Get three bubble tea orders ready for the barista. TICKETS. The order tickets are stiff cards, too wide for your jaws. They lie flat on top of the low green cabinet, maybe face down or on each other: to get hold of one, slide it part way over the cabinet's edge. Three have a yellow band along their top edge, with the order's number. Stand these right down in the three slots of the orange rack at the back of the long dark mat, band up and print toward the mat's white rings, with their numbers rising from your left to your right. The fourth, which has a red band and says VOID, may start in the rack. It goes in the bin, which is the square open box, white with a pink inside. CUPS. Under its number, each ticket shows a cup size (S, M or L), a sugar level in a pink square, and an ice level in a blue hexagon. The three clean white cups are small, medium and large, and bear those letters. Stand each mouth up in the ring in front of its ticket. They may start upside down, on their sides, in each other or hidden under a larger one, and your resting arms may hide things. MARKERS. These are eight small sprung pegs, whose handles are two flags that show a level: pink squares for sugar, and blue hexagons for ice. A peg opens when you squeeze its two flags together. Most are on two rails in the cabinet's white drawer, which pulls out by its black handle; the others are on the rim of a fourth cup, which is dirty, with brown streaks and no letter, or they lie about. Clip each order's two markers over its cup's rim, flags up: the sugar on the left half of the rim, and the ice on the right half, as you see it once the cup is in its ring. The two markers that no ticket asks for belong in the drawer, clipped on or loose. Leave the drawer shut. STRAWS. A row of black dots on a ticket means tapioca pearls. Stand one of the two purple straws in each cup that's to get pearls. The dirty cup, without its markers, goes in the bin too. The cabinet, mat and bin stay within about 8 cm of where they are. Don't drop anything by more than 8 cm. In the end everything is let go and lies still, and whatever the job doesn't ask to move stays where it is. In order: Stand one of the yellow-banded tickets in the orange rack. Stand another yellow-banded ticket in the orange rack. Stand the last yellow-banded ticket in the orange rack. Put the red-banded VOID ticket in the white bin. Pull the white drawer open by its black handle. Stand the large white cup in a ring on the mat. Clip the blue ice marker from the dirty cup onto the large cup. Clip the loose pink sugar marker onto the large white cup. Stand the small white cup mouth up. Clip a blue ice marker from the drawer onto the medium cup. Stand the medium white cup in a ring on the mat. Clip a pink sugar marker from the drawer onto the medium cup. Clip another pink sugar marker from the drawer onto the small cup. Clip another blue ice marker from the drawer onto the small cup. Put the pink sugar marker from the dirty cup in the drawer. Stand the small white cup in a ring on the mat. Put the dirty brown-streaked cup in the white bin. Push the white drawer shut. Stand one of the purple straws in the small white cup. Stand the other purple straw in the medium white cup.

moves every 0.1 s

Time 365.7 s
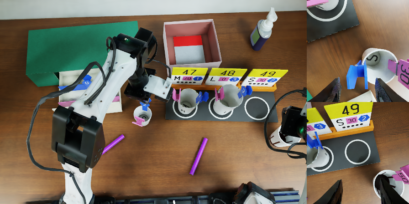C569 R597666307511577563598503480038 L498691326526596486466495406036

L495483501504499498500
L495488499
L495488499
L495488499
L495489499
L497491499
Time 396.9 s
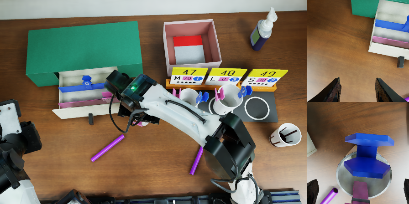C569 R492704317499599515598505478087 L417665297480576561595499532036

R503518501
R503517501498500497500
R502518501
R502520501
R503522501498499497500
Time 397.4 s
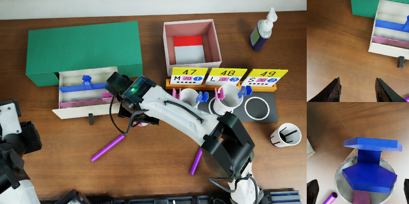C569 R491707317498599515598505479087 L417665297480576561595499532036

R503521501498499497500
R503519501498499497500
R503516501498499497500
R503513501498499498500
R503512501
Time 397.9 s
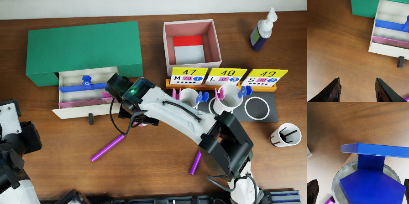C569 R491709317499599515598505479087 L417665297480576561595499532036

R503512501498499498500
R503511501498499498500
R503509501
R503506501
R502503501
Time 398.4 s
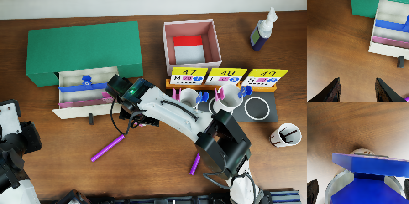C569 R492712318500599514598503479087 L417665297480576561595499532036

hold
hold
hold
R500501499500501500495
R500501499500501500495
R500500499500501500490
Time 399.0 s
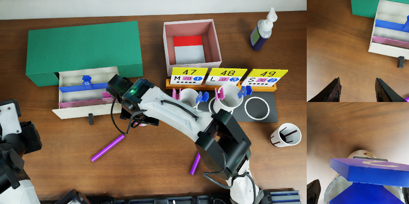C569 R492712318500599514598503479081 L417665297480576561595499532036

R500500500500501500490
R500500500500500500490
R500500500500500500490
R500500500500501500490
R499499500500500500490
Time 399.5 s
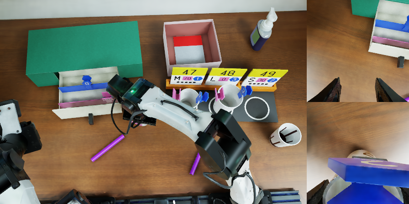C569 R492712318500599514598502479063 L417665297480576561595499532036

R499499500500500500490
R499499500500500500490
R499499500500500500495
R499499500500500500495
R499494500500500500495
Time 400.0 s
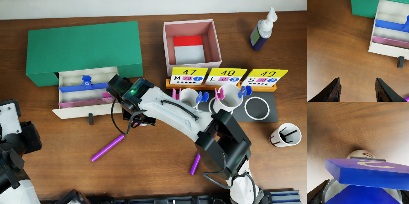C569 R492712318500599514598502479062 L417665297480576561595499532036

R499489500500500500505
R498482502
R496475503
R492476506503500503500
R492481506503500504500
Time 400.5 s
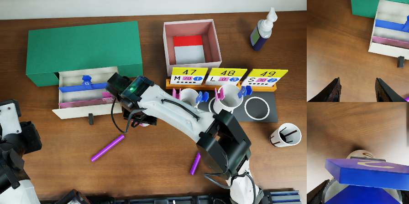C569 R494709317503599512598500479062 L417665297480576561595499532036

R493486505503500504500
R494487505503500503500
R494487505503500503500
R494487505503500503500
R495489504502500503500
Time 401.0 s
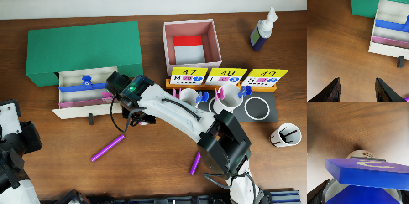C569 R492708318502599513598501479062 L417665297480576561595499532036

R497491502
R498493501
R499494501
R499494501
R499495500
R499495500
R499496500
R499496500
R499496500
